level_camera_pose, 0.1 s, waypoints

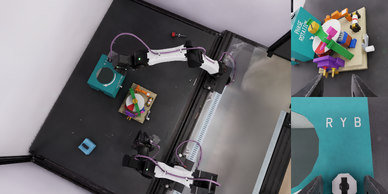R -149 1238 457, -54 80 25, 42 0 91, 39. L -10 1237 85, -3 43 90, 73 62 -28, 27. Camera 1369, 0 98 22, 100 0 0
R463810364446580525542500591039 L497809271497543590573562472027

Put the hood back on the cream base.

R464812364447581525541499591040 L497809271497543590573563473026
